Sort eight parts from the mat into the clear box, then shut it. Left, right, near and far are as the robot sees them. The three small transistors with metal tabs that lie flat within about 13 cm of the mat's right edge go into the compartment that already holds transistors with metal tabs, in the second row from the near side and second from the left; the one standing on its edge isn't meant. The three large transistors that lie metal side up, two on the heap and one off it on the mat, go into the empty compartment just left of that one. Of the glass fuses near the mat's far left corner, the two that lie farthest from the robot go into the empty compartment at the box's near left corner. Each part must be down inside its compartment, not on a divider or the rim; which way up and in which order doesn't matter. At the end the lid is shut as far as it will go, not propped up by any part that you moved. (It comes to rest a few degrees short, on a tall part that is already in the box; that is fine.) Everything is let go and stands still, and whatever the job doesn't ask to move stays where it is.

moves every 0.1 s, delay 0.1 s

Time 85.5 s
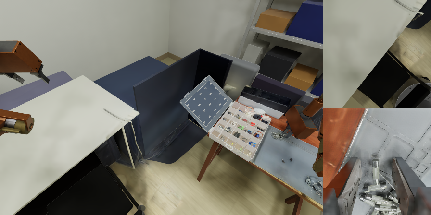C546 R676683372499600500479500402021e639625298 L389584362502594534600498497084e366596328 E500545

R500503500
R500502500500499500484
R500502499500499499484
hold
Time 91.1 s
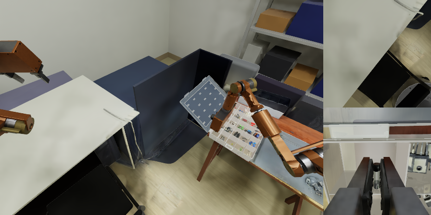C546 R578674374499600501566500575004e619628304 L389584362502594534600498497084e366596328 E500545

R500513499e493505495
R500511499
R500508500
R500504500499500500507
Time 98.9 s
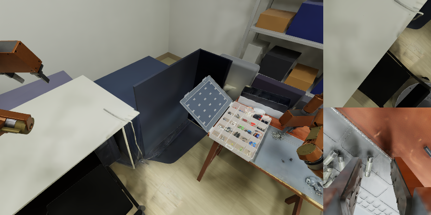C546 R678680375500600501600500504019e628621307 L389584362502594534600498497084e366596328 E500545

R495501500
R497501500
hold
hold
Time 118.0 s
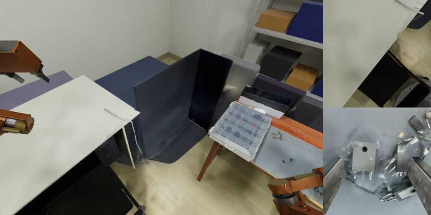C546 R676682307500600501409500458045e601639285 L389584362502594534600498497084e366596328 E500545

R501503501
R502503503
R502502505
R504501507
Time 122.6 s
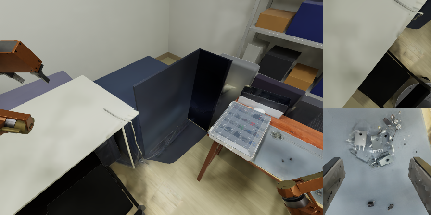C546 R673663306500600501409500458046e608640284 L389584362502594534600498497084e366596328 E500545

hold
hold
hold
hold
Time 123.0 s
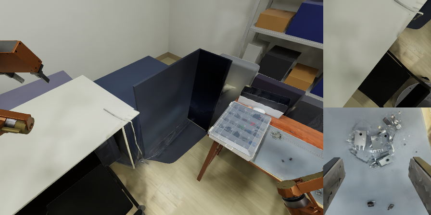C546 R673663306500600501409500458046e608640284 L389584362502594534600498497084e366596328 E500545

done
